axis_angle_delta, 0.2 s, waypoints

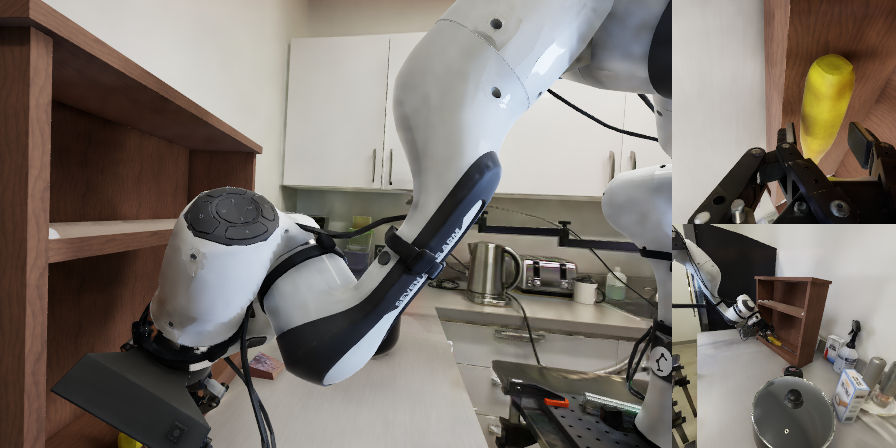R 722 152 87, 48 -41 -77, 87 16 46, 49. Camera 424 530 354, 19 -98 -4, -98 -20 5

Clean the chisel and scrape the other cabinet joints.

position: 1.0 -0.1 -1.3; rotation: -0.99 -0.10 -0.04 0.7; gripper: 4.9
